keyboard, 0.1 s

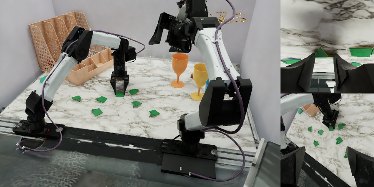R 83 351 846, -47 39 79, 85 44 29, 88. L -103 676 1009, 1 98 -21, 100 0 3, 39. Camera 687, 0 56 83, 100 0 0

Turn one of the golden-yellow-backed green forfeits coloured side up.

L> x5
